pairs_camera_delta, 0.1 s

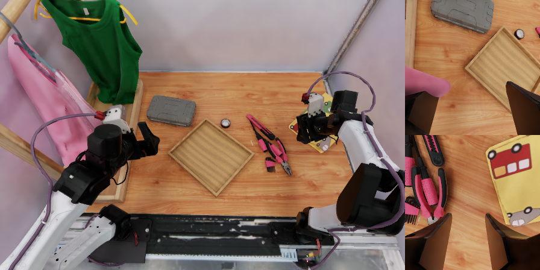R 377 0 855, -21 -3 98, 92 -34 18, 48. L -184 17 721, 20 -50 84, 94 -13 -30, 88. Camera 846, -2 -51 -86

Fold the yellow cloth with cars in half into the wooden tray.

R: position x=+34 y=-36 z=+32 rotation rx=-1.8 ry=+4.6 rz=-16.9 grip=-7
